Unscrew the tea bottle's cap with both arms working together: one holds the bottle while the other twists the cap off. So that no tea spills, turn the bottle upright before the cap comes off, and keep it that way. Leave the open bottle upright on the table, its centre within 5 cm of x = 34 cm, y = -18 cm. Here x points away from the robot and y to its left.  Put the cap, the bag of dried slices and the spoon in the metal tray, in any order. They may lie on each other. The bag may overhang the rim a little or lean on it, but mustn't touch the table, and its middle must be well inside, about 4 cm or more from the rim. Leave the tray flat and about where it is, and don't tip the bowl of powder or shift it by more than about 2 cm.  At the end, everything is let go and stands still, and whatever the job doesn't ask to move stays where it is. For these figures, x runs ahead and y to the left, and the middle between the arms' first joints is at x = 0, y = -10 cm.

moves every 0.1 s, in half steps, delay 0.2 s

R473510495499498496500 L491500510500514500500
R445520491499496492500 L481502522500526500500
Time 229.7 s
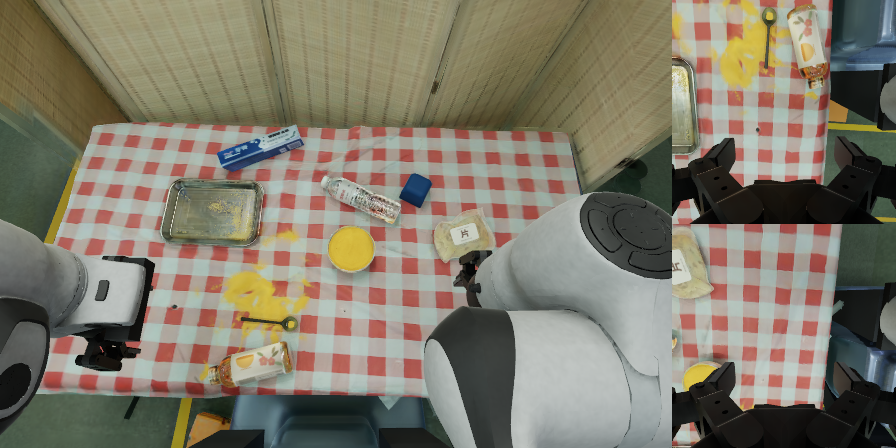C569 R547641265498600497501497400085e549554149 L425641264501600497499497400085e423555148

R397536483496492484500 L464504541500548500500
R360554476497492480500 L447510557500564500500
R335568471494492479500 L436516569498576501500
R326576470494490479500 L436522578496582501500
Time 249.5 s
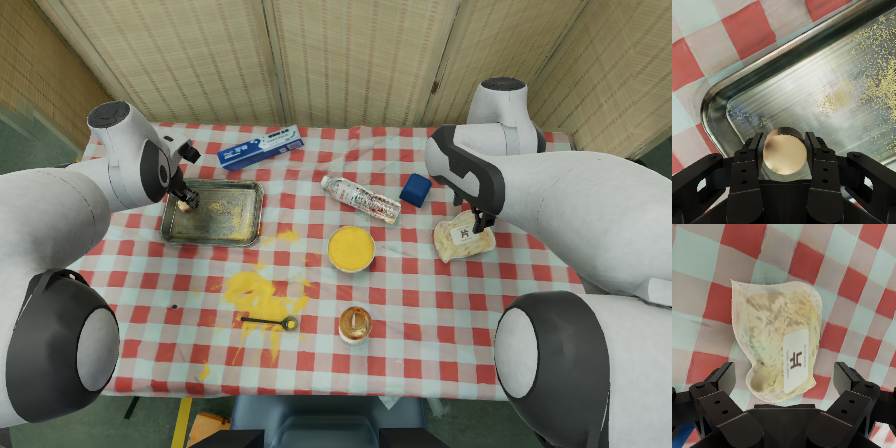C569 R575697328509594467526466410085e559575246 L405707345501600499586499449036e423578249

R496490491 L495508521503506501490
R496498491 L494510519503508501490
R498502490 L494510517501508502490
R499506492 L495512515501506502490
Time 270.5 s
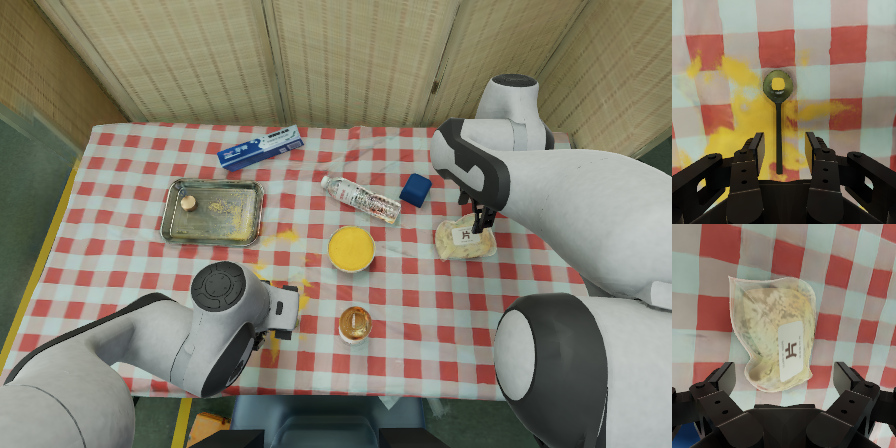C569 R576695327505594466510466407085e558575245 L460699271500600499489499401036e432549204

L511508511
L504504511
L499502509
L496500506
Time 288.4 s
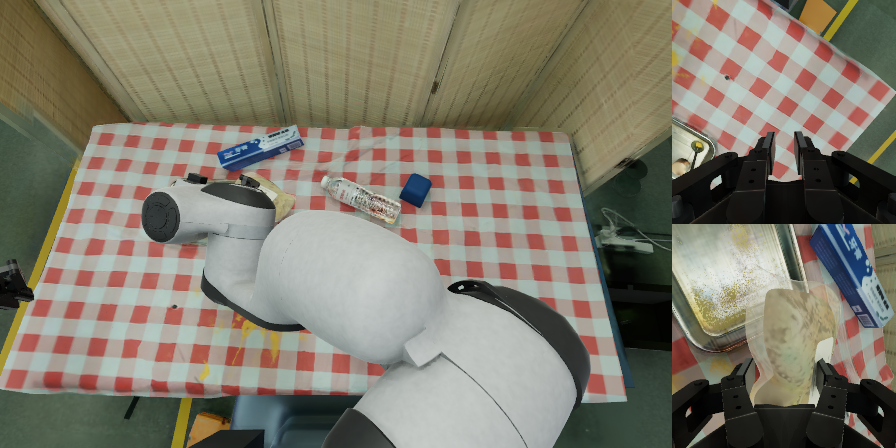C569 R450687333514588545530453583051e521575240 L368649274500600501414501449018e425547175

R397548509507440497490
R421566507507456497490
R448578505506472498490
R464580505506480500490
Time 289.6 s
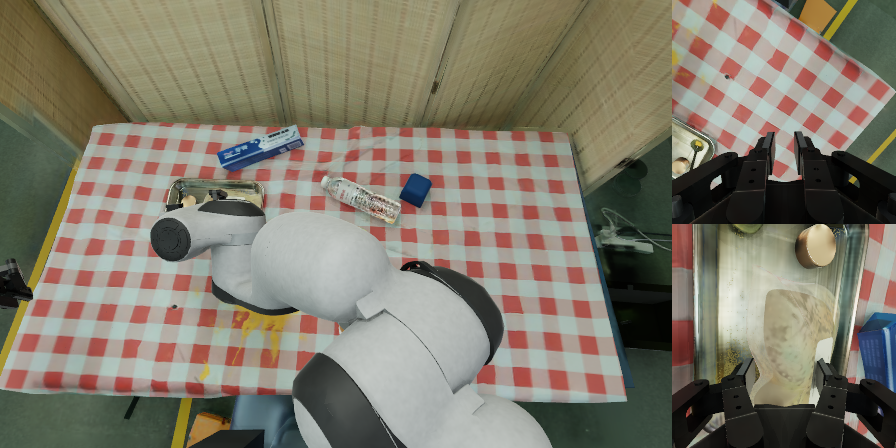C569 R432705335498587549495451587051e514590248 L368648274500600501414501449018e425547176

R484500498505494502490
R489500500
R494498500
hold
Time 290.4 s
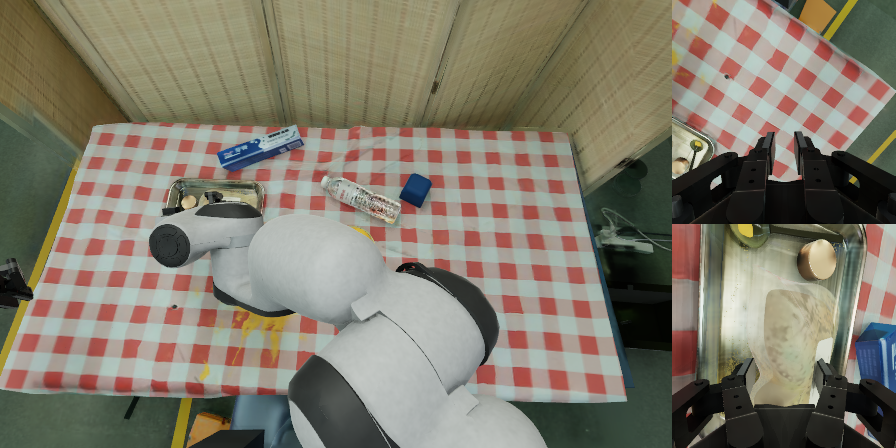C569 R430705334495586551493449586051e513591248 L368649274500600501414500449018e424547176

hold
R502500499500500500522
R502500499500500500522
R502500499500500500522
R502500499500500500517
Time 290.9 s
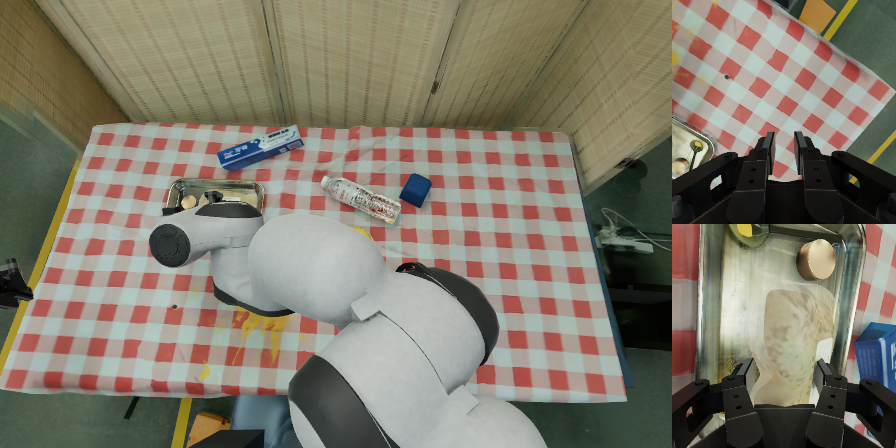C569 R430705334495586551493449586053e513591248 L368649274500600500414500449018e424547176

hold
hold
hold
hold
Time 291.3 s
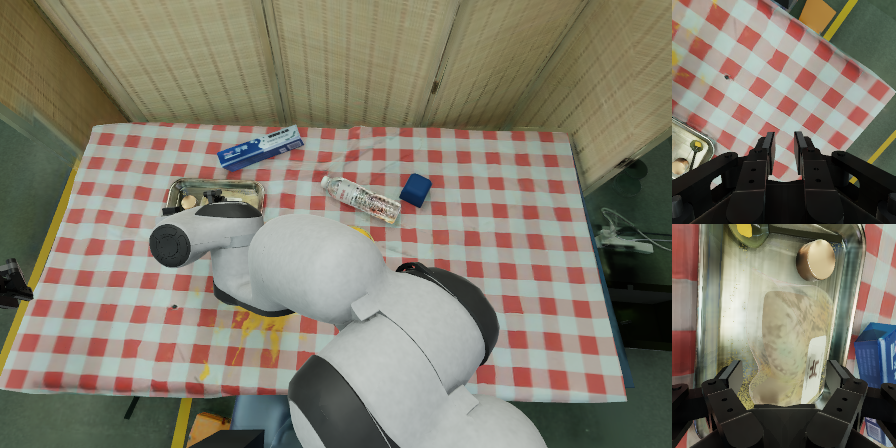C569 R430705334495586551493449586072e513590248 L368649274500600500414500449018e424547176

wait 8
R501478497
R502456495
R502422493
R505394490
R509372484
R517364476494500496500
R522382472493500494500
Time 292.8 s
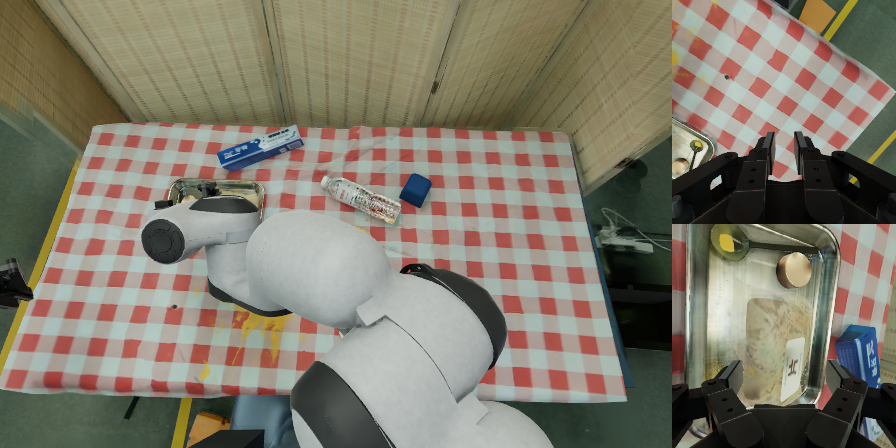C569 R428697336493584553495446584072e515587246 L368649274500600500414500449018e424547176

R523404472493498492500
R523446472493498492500
R522478472491498493500
R518500474489498494500
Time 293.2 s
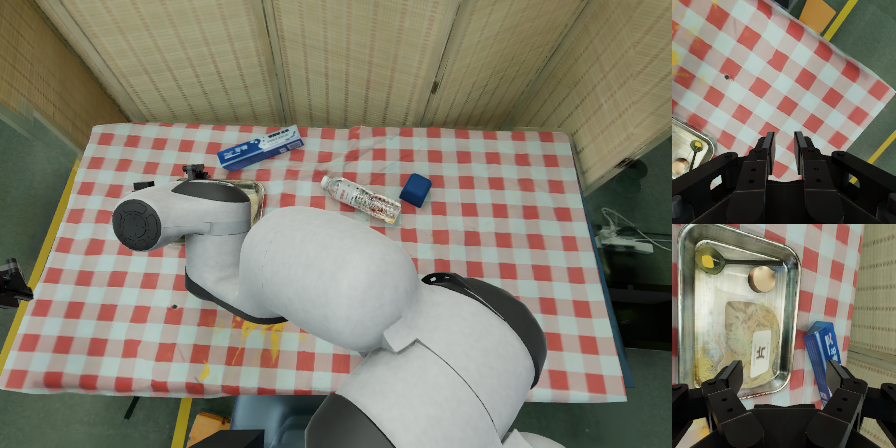C569 R428678336493584555496445584072e518579242 L368649274500600500414500449018e424547176

R517506476489498494500
R514504480492498495500
R512500481492498495500
R509498484492498497500
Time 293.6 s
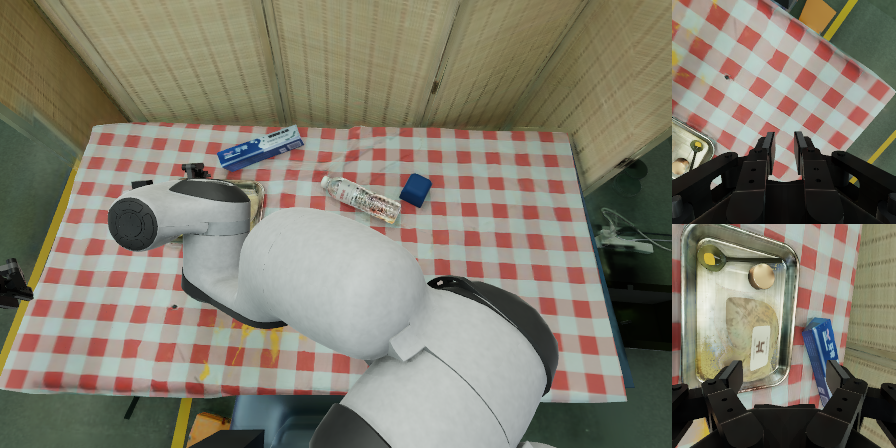C569 R429677335494584554495446584072e519577241 L368649274500600500414500449018e424547176

R508494488
R506494493
R505494496
hold
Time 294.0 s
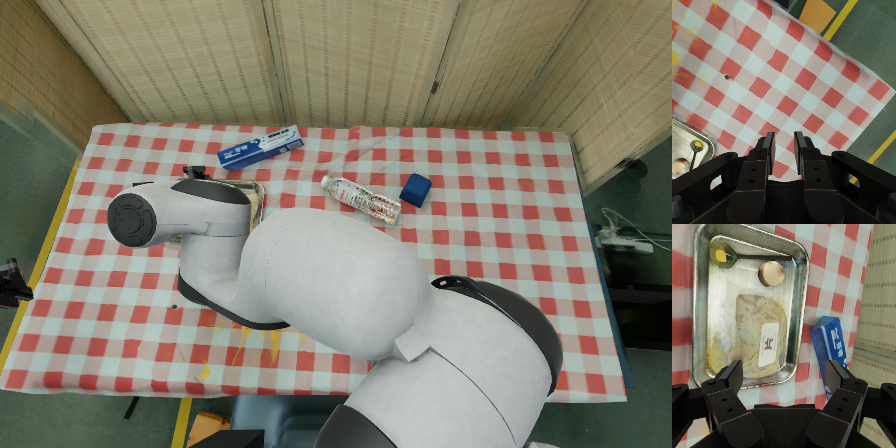C569 R430677333495586551494449586072e520576240 L368649274500600500414500449018e424547176

hold
hold
hold
hold
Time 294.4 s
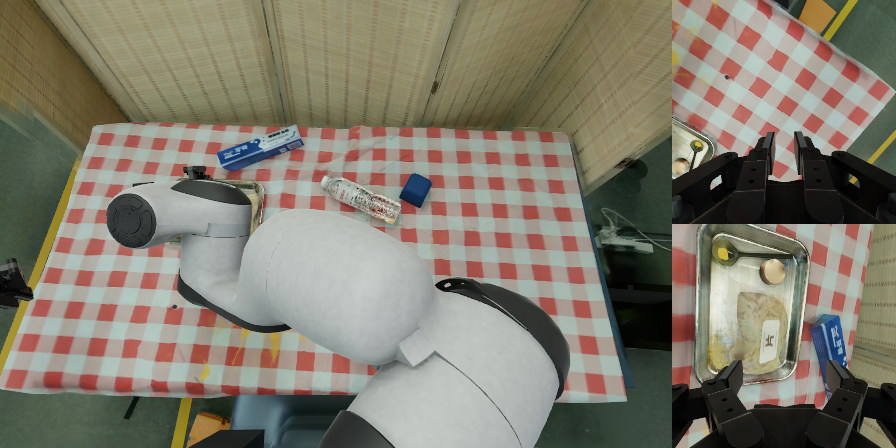C569 R431677333496586551493449586072e520575240 L368649274500600500414500449018e424547176

hold
hold
hold
hold
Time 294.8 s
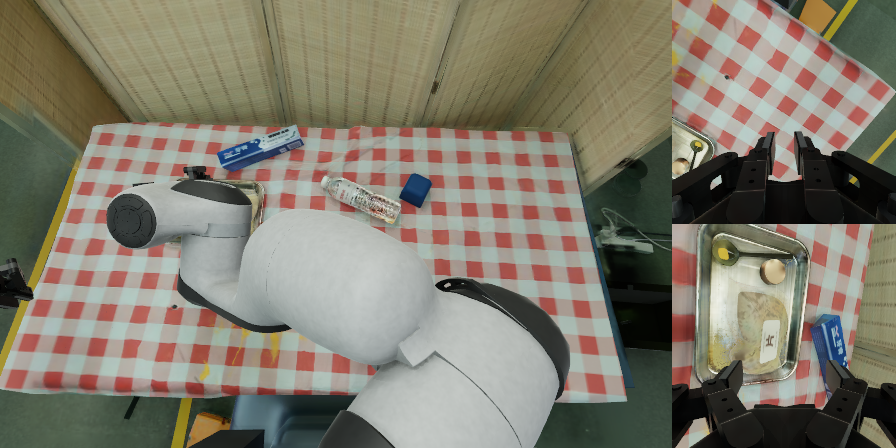C569 R431677333496586551493449586072e520575240 L368649274500600500414500449018e424547176

hold
hold
hold
hold
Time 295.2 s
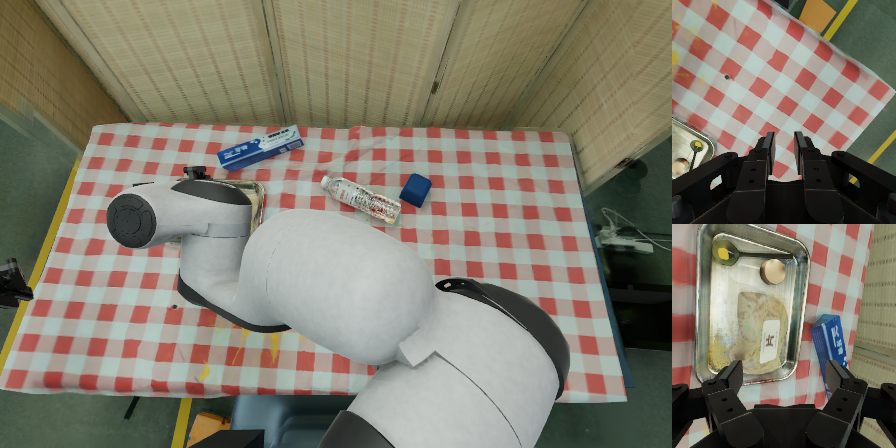C569 R431677333496586551493449586072e520575240 L368649274500600500414500449018e424547176

hold
hold
hold
hold
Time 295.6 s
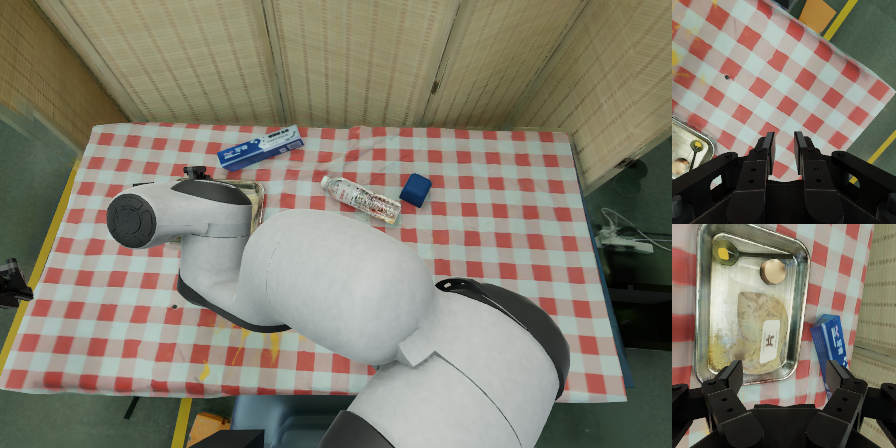C569 R431677333496586551493449586072e520575240 L368649274500600500414500449018e424547176

done
